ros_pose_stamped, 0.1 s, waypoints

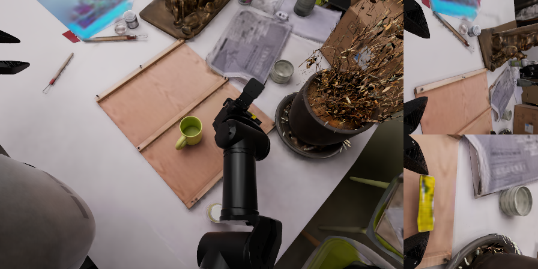R 614 -160 36, 61 -3 -79, -7 -100 -2, 90. L 264 452 253, 75 -29 -60, -37 -93 -2, 92. Camera 223 -243 797, 26 20 -94, 61 -80 0
right_pose: {position: {x: 0.6135, y: -0.1597, z: 0.0355}, orientation: {x: 0.946, y: -0.036, z: 0.323, w: 0.002}}
right_gripper: {position: 0.0904}
left_pose: {position: {x: 0.2639, y: 0.4516, z: 0.2530}, orientation: {x: 0.876, y: -0.173, z: 0.443, w: 0.076}}
left_gripper: {position: 0.0924}

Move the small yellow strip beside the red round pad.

right_pose: {position: {x: 0.5990, y: -0.1572, z: 0.0307}, orientation: {x: 0.950, y: -0.037, z: 0.310, w: -0.001}}
right_gripper: {position: 0.0746}
